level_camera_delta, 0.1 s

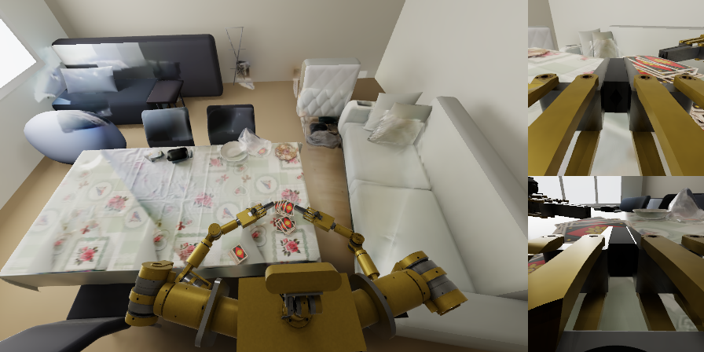R 186 1143 642, -83 7 55, 55 0 83, 0. L 32 1130 660, 84 7 54, 54 0 -84, 0. Camera 1201, -1 79 62, 100 1 0

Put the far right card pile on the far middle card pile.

R500499487500501500500 L502500489500501500500
